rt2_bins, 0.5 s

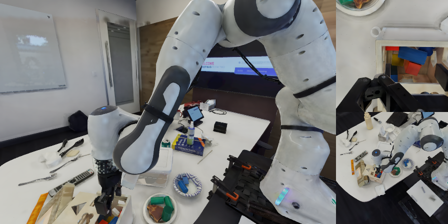R 440 413 165, 2 0 -100, -55 83 -1, 67. Camera 85 557 621, 61 -72 -32, -76 -65 3

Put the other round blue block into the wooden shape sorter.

0 118 75 130 128 128 150 61
